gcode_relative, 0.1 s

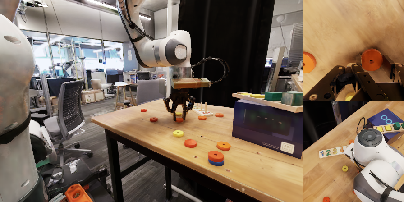R 552 91 18, 0 0 -100, -85 52 0, 35. Camera 62 -304 232, 63 75 -21, 76 -65 -3

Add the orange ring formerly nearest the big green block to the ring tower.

G91 G1 X-11.8 Y-18.7 Z6.3 A0.0 B0.0 C0.0 S0.0
